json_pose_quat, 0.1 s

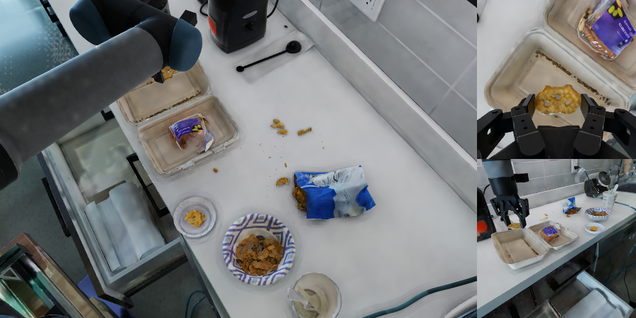R 613 230 118, 0 0 -100, -96 -29 0, 57. Camera 265 -299 815, 35 30 -89, 65 -76 0
{"arm": {"position": [0.613, 0.230, 0.118], "rotation": [0.001, -0.803, 0.596, -0.001], "gripper": 0.057}}

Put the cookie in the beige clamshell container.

{"arm": {"position": [0.596, 0.255, 0.034], "rotation": [0.000, -0.802, 0.597, 0.001]}}
